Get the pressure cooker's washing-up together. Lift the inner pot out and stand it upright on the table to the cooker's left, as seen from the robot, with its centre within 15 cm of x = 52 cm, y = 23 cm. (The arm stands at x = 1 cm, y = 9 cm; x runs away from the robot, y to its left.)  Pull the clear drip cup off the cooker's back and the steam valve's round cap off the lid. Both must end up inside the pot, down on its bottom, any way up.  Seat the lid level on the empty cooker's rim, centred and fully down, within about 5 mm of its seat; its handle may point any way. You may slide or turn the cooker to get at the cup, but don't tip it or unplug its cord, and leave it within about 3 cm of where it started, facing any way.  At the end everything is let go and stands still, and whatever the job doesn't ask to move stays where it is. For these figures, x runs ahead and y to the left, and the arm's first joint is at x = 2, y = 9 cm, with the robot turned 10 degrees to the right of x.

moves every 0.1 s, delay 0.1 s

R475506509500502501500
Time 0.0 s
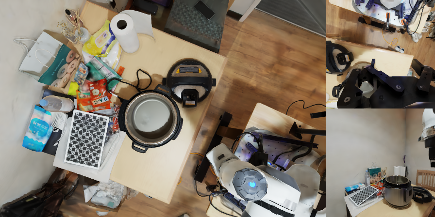C588 R556705202507599488483489402087e660629161

R450512519501504502500
R428517527500506502500
R416520531499508501500
R409521532499508500500
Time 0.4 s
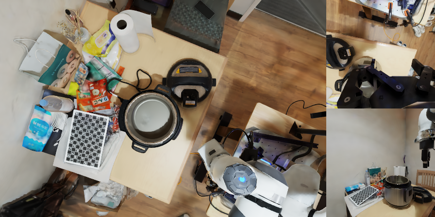C588 R545708207502599490480490402087e651626164

R407521533499508500500
R406520532499508500500
R405519532499508500500
R405518532500508501500
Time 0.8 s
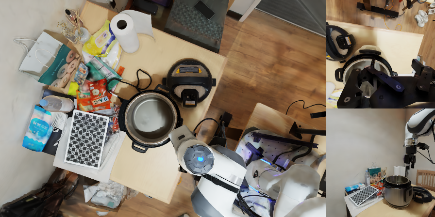C588 R521715217500599490473490404087e627621174

R405518532500508501500
R405518532500508502500
R404519532500508502500
R429513523499506501500
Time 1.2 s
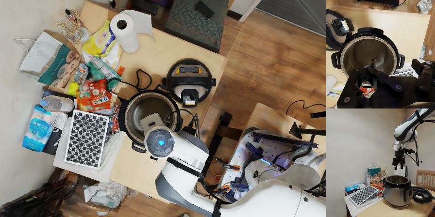C588 R497721227497600491467491406087e604624182

R453507514499504501500
R474501506
R487495501
R493492499
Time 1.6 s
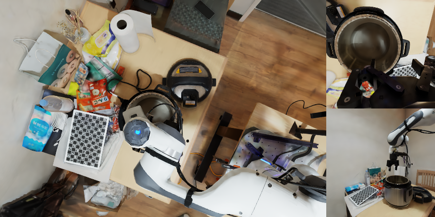C588 R483725232497600491464491407087e591630187

R496492498
R498495497
R499498498
hold
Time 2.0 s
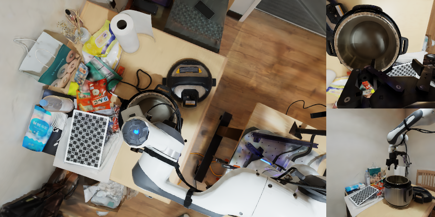C588 R482723232495599491463490408087e590630187

hold
hold
hold
hold
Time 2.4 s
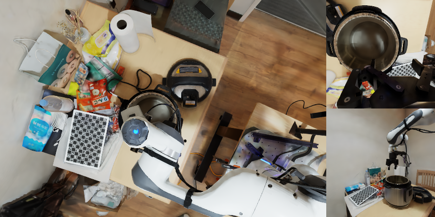C588 R482723231496599490462490408087e590630187

hold
hold
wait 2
R499514494496500502460
R498529487491500503460
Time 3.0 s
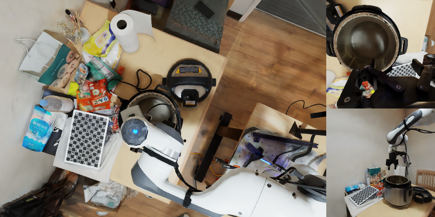C588 R482724231496599490462489408086e590630187

R498542483488499505460
R498551484487498506462
R498553486487498507471
R499551486488499507481
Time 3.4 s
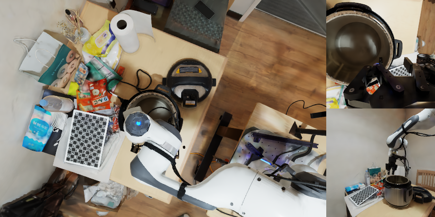C588 R480734225493597477462476411051e587632189

R499544489493499506491
R499538491497499505500
R499530492500499504500
R499525493501499503500
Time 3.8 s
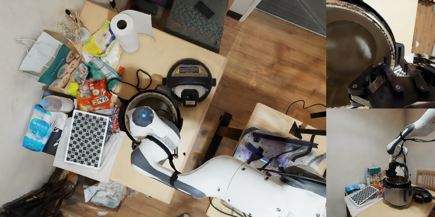C588 R479748221490594468463466413036e582635192

R500518496501499503500
R501514499501499503500
R502509501502499503500
R503505503502499503500
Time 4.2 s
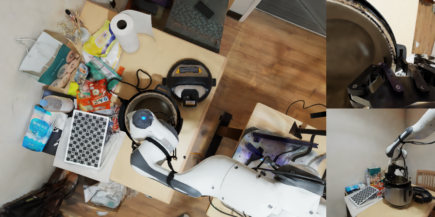C588 R478753218489594467463465414037e580637192

R504503503502498503500
R504502503502498503500
R504503503502499503500
R504503503502499502500
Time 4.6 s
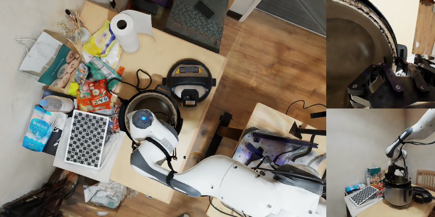C588 R478753219489594467464466413037e580637192

R505502501501499502463
R504500500501499501463
R504498501501500501466
R505501502501500500476
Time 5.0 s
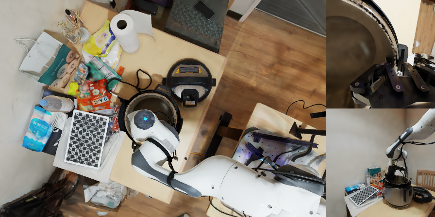C588 R478754219487594468465466413023e581637192

R504501501500500500479
R503501501500500500479
R503501501500500499479
R502501501
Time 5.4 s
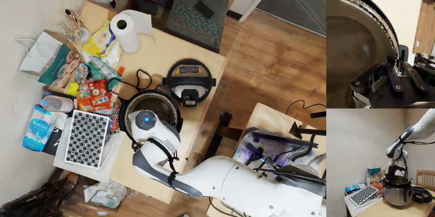C588 R478754219487594469465466413021e581636192

R502501501
R502501501
R502501501
R502501501
R502501501
R502501501
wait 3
R501493497499500500490
R500486495498500500490
R499479492
R498473490497500501490
R497467489498500500490
R496464487500500500490
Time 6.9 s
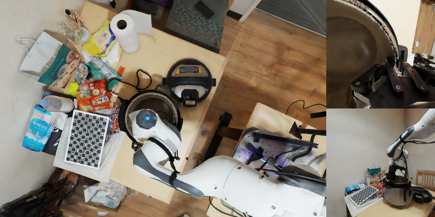C588 R479752219487594468465465413020e582636192

R495461485503500498490
R495455485506500497490
R495449485511501495490
R494445485514501495490
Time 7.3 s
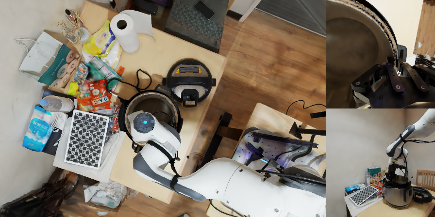C588 R479750219490596473465471411018e583635190

R494442485517502494483
R493442485518502494484
R493441485514502496485
R492441485510502498486
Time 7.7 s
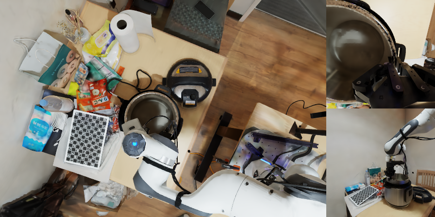C588 R480742220498600491464491407013e586632187

R492441486505502500486
R491441487503502501487
R491442488500502502490
R491443489
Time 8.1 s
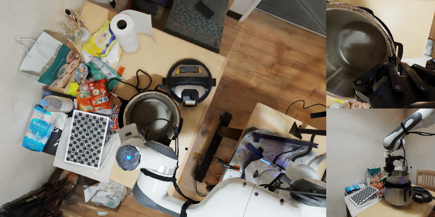C588 R480732220501600497464498407013e589630184

R492444492495501504490
R493445494490501506490
R494446497485500507490
R495447499482500509490
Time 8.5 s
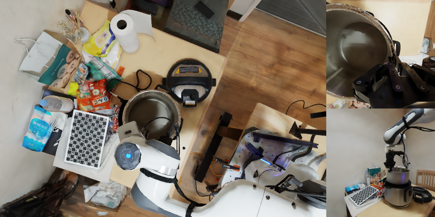C588 R481722221499600494462494408013e591629184

R495449501480499510490
R495451501478499511490
R496457502480499510490
R497463504482499509490
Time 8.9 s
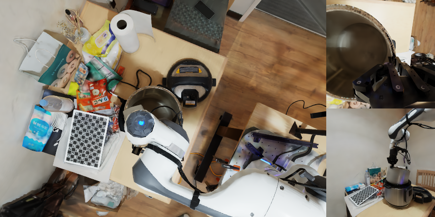C588 R483715226491597476463474411013e593629187

R495472502486499507490
R494480501490499505490
R492488499493499504490
R491493498495498503490
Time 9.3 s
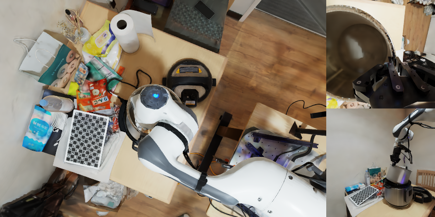C588 R486712230486592464464462415013e594629190

R491496499497499502490
R491500501498499502490
R491500500
R491500501
